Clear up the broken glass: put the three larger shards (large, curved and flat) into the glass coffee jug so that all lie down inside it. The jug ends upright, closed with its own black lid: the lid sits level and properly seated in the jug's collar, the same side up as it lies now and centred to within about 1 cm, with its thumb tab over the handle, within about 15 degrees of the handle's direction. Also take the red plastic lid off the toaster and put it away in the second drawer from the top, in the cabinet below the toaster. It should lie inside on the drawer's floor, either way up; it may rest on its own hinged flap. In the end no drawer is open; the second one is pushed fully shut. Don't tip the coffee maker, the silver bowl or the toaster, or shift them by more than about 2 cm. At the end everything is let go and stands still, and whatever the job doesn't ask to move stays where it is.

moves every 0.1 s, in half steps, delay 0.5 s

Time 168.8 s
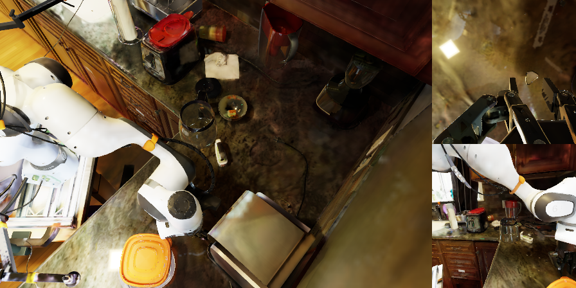C564 R488760294499600500589501454034e397640350

hold
hold
hold
hold
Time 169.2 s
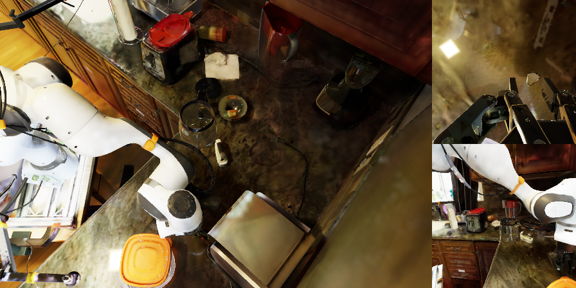C564 R488760295499600500589501454034e397640350

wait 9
R504518495500504500500
R512536488500508500500
R514550485500508500500
R516560481498508501500
R515554482497506502500
R516544484
R517530485
R518522487
R519516489
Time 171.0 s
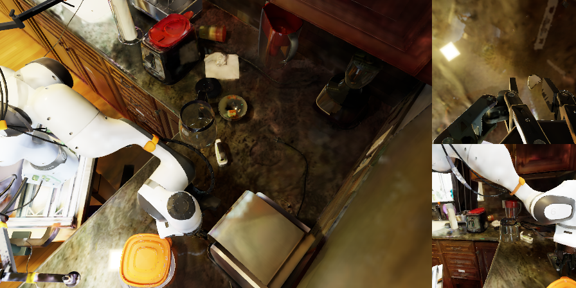C564 R488763295499600501588501452034e398641350

R519514489
R519514489
R519514489
R517514490
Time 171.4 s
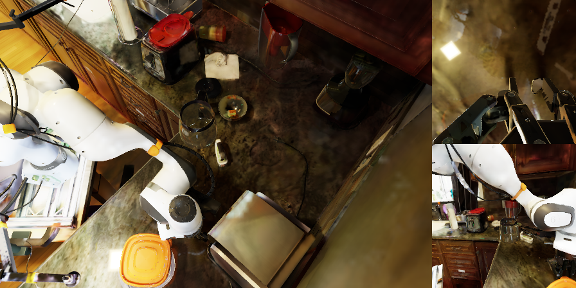C564 R488768294499600501587502451034e401643350

R514512492
R509508495
R499508498
R496508500
R493508504
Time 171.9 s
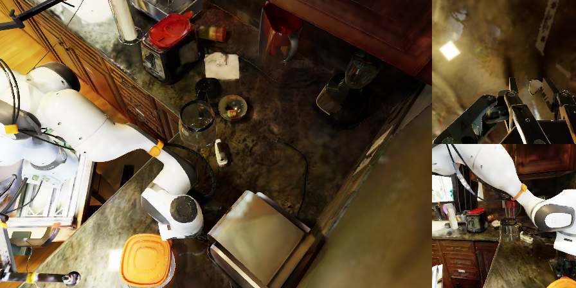C564 R489769293499600500587501451034e401644349

R493508504
R493508504
R499500498
R505492492
